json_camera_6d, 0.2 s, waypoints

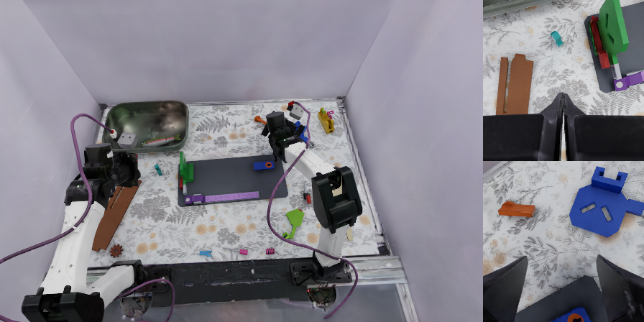R 152 -112 1033, 23 -43 87, 89 45 -1, 81. L -335 39 843, 12 -27 96, 99 13 -8, 0. Camera 966, 1 -48 -88
{"right": {"position": [0.152, -0.112, 1.033], "rotation": [0.392, -0.779, -0.489, 0.890, 0.455, -0.012], "gripper": 0.081}, "left": {"position": [-0.335, 0.039, 0.843], "rotation": [0.102, -0.955, -0.277, 0.988, 0.130, -0.084], "gripper": 0.000}}

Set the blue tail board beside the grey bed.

{"right": {"position": [0.172, -0.138, 1.047], "rotation": [0.346, -0.704, -0.620, 0.847, 0.518, -0.116], "gripper": 0.082}, "left": {"position": [-0.365, 0.067, 0.822], "rotation": [0.030, -0.993, -0.110, 0.999, 0.033, -0.030], "gripper": 0.000}}
